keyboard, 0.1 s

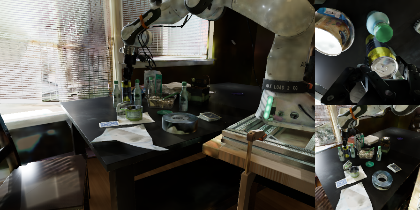R -186 161 1201, -16 99 2, -10 0 -100, 58. Camera 309, 0 24 97, 100 0 0

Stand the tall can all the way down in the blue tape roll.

> d1 r15 s1 q1 x40
